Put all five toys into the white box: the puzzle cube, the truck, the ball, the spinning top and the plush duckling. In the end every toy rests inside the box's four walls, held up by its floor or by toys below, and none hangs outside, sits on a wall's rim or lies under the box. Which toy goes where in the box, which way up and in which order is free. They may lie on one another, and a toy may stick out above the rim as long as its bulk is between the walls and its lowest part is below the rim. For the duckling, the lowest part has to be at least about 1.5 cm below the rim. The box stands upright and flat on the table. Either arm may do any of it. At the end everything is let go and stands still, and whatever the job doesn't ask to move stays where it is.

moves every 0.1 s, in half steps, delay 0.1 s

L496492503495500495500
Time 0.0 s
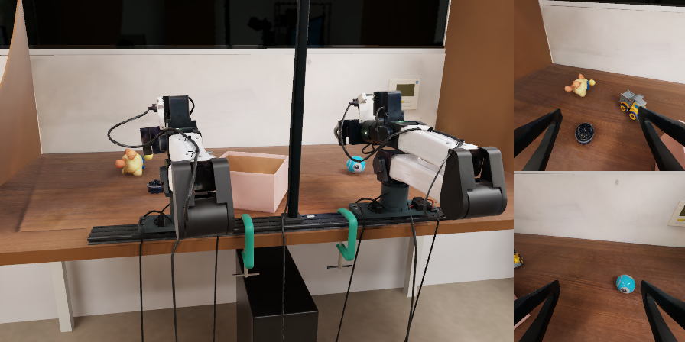C518 R562563542476517596597496525093 L437563523464517592592492538093

L493486505490500490500
L486496515471498477500
L482494526461498464500
L479510532449496454500
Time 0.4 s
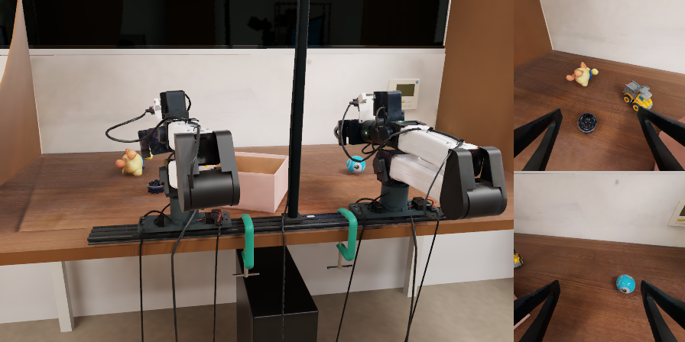C518 R562563542476517596597496525093 L435568524464536586591491542093

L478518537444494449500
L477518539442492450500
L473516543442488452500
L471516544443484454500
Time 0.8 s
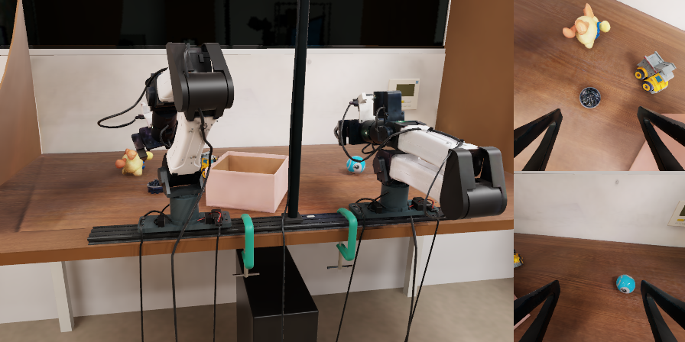C518 R562563542476517596597496525093 L432578526477579558584486552093

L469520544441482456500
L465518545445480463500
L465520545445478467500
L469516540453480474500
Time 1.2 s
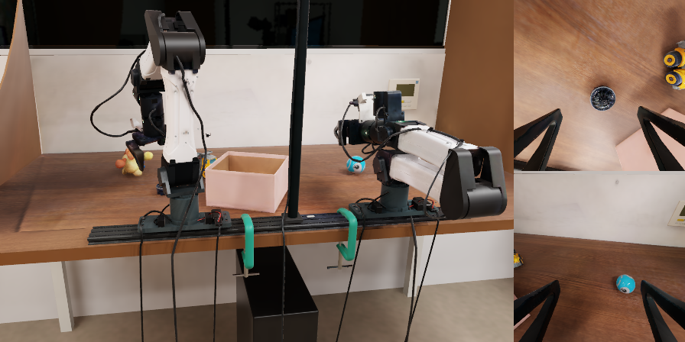C518 R562563542476517596597496525093 L429586529499599515576491564093

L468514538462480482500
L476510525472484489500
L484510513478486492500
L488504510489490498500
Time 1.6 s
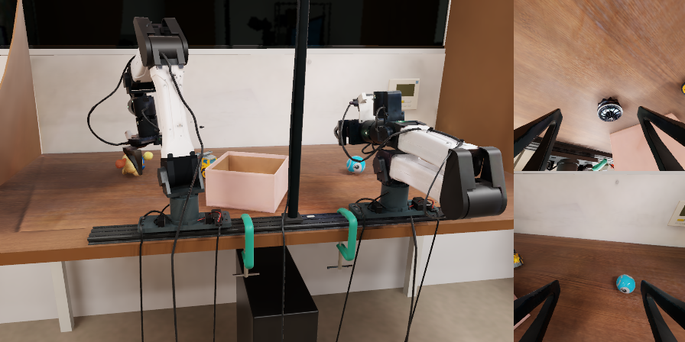C518 R562563542476517596597496525093 L427591532512599488571500571093

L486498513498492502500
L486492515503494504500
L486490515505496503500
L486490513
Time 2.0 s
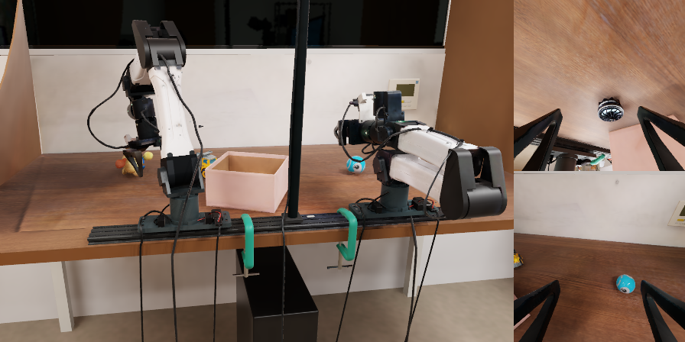C518 R562563542476517596597496525093 L427592531514598485569501572093

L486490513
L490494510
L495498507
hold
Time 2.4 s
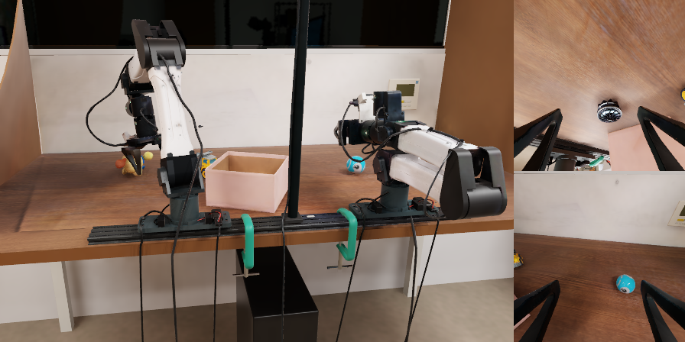C518 R562563542476517596597496525093 L425591533513598487568501573093

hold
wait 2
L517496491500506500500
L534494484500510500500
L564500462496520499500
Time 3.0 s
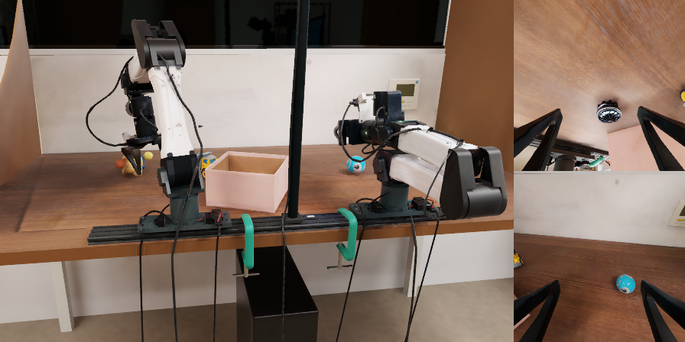C518 R562563542476517596597496525093 L425591533513598486568501573093

L592504445494528499500
L582528450496526499500
L560550461500518500500
L537564467498510500500
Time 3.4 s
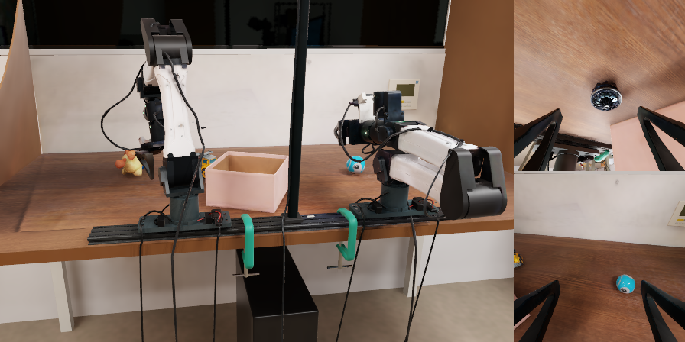C518 R562563542476517596597496525093 L437594527513597482576502565093

L528562466498506498500
L516542487502504502500
L510530498502504502500
L510518498
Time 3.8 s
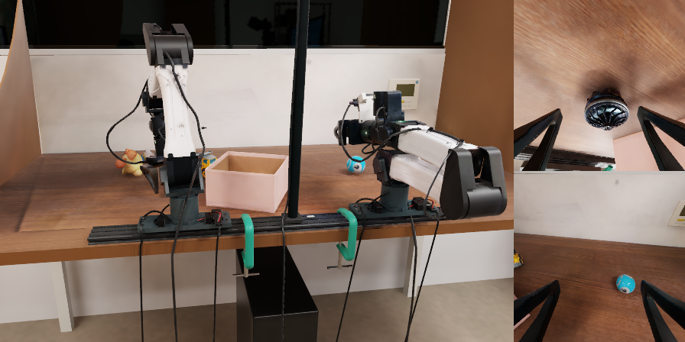C518 R562563542476517596597496525093 L439602525511598484577501563093

L510514490
L512510486
L512510488
L512510488
L512510488
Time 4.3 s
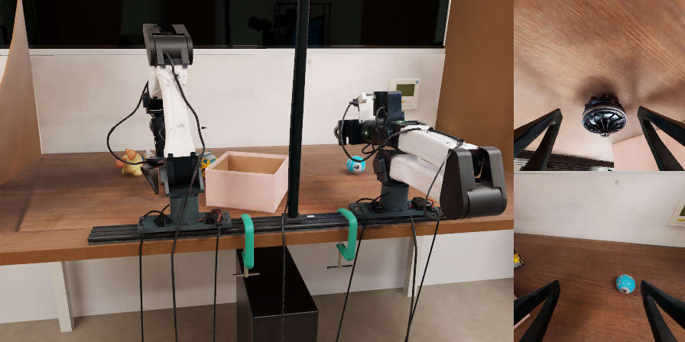C518 R562563542476517596597496525093 L439603526511598485578501563093

L510508486498502498460
L504506491498500500460
L503502495500500500460
L500500500500500500460
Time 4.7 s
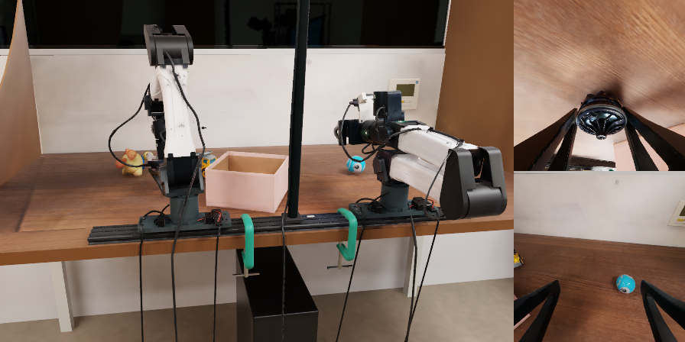C518 R562563542476517596597496525093 L440604524511598483578502562052

L500498500500500500460
L500498500500500500460
L500498500502500500460
hold
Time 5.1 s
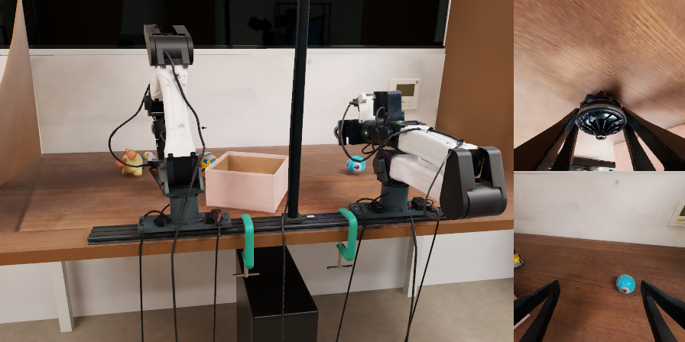C518 R562563542476517596597496525093 L440604524511598484578502562050

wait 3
L498472511504500501490
L494446521509500503490
L500408522511504502490
L505376528515508505490
L528354519517520505490
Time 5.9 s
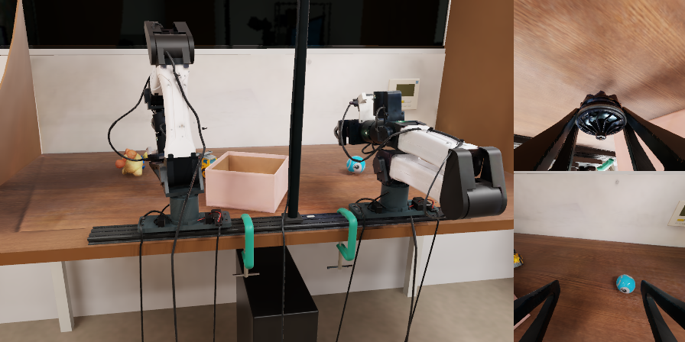C518 R562563542476517596597496525093 L441597523511598481579502562050

L547346510517528505490
L578366492513544504490
L599390476509556503490
L622428466506570501490
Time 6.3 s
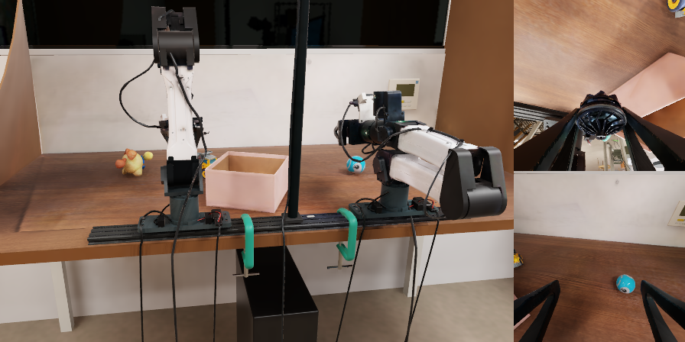C518 R562563542476517596597496525093 L452575519507598482589502546050

L632452468506576501490
L630484464504574499490
L623508459500570500490
L599526466500554500490
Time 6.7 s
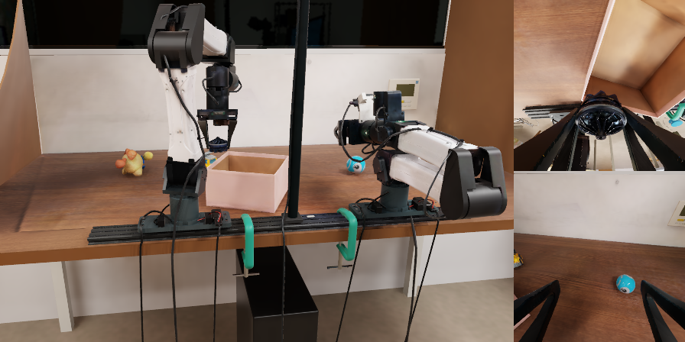C518 R562563542476517596597496525093 L475569511498598480600502502050

L580538471498542500490
L556530484498526500490
L543520492498518500490
L524510498500508500490
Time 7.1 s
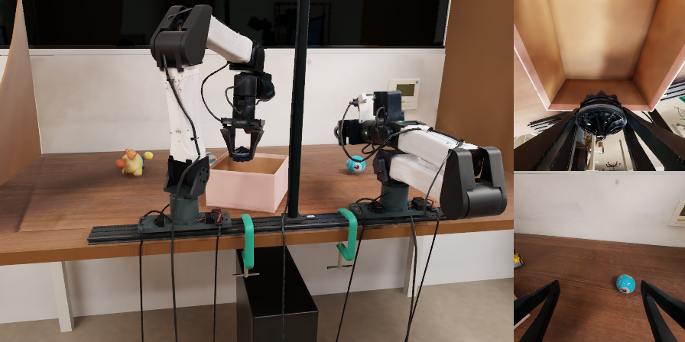C518 R562563542476517596597496525093 L488574506494598482597502477050

L512504500
L504502501
L502502502
L502502502
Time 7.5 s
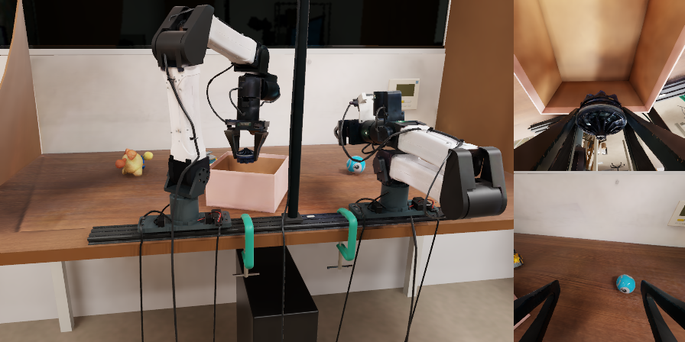C518 R562563542476517596597496525093 L490575506494598483597501474050

L502502502
L502502502
hold
hold
L502498502
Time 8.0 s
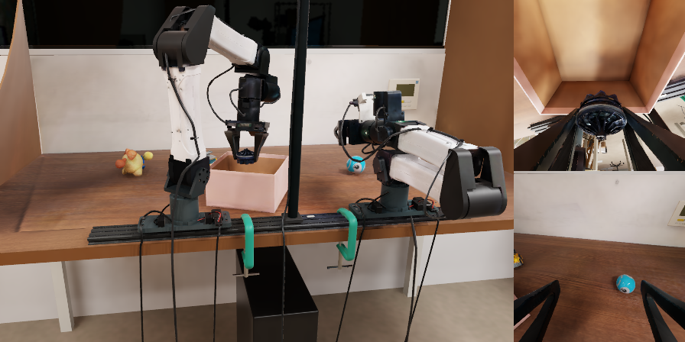C518 R562563542476517596597496525093 L490575506493598482597502474050

L502498502
L502498502
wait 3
L503498504
hold
L501498504
L501496504
L500496502
L500498502
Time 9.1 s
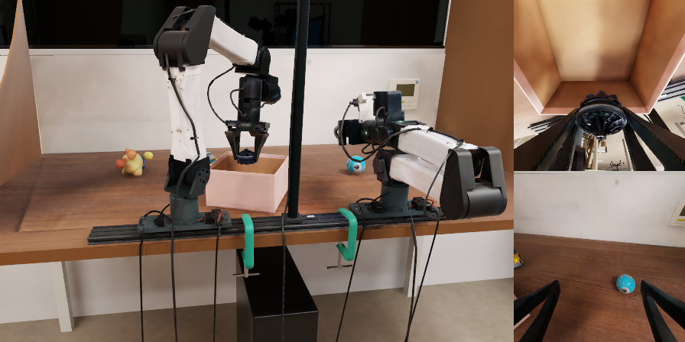C518 R562563542476517596597496525093 L490575506493598482597502474050

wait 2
L497524496496502503490
L494550491492502503490
L489578486491502506490
L483596475489502508490
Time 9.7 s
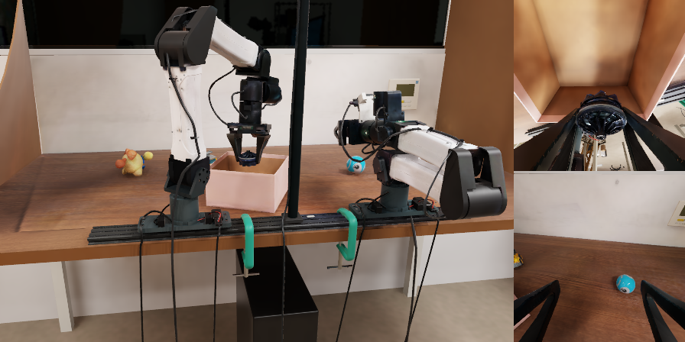C518 R562563542476517596597496525093 L492579508494598483597501474050

L481598473489502506490
L480596471491502506490
L480586471491502506490
L481578473491502506490
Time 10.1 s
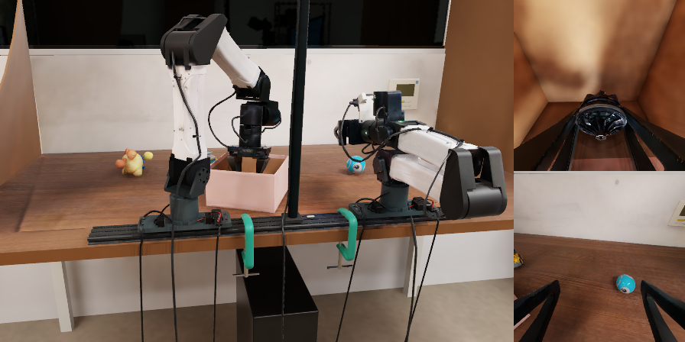C518 R562563542476517596597496525093 L491594507494598483597501475050

L489556484494502503490
L494540491498502502490
L492522491
L489516484494502503490
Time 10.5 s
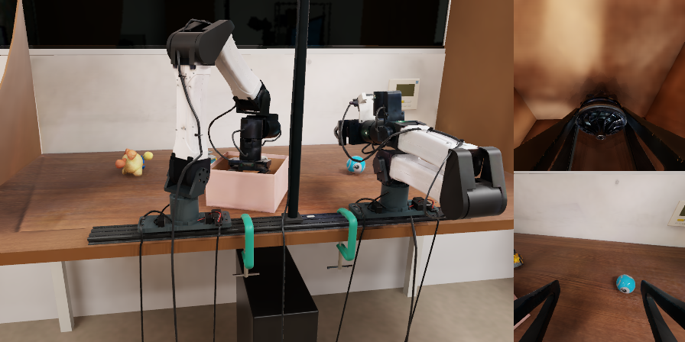C518 R562563542476517596597496525093 L492601508495599484597501475050

L486516478493504505490
L486516480493504505490
L486514480493502505514
L486514480492502503514
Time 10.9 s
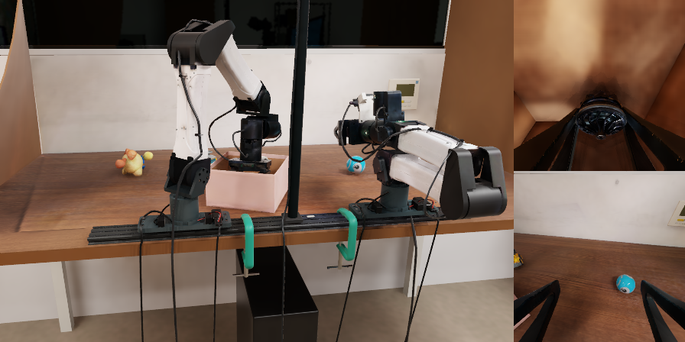C518 R562563542476517596597496525093 L492601508495599484597501475050

L489510484494502503512
L492508489
L497504494
hold
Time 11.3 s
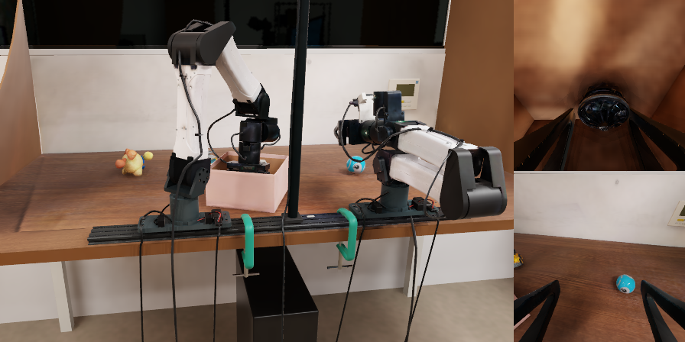C518 R562563542476517596597496525093 L491603506493598482597502474062

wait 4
L506476509504500497500
L513450518507500495500
L514418522509500494500
L520390529513500492500
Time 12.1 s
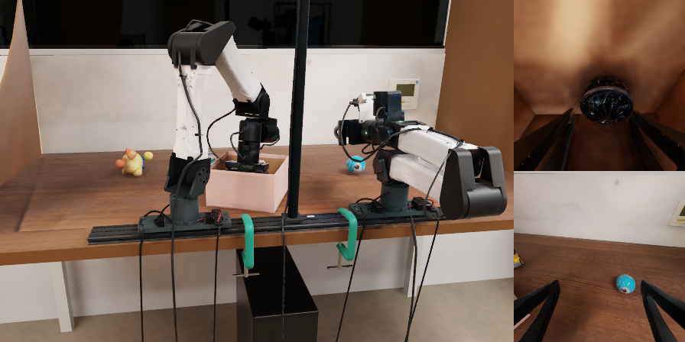C518 R562563542476517596597496525093 L490601504492597479596503474062

L517370525515500491500
L516360519513500492500
L507372529513494492531
L502388542515486493531
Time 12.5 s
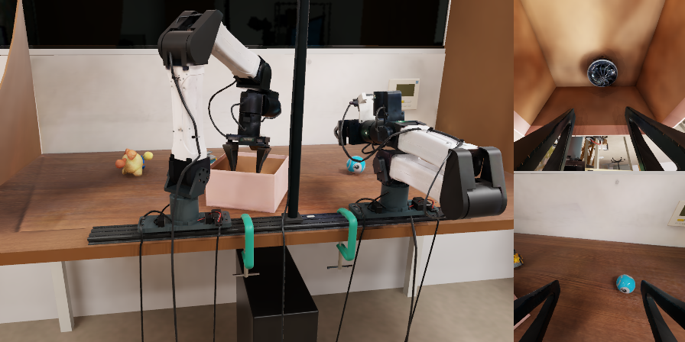C518 R562563542476517596597496525093 L490582505491597479596503473070

L480418569518468497515
L460436593518450499500
L438452617519430505500
L424462632518420507500
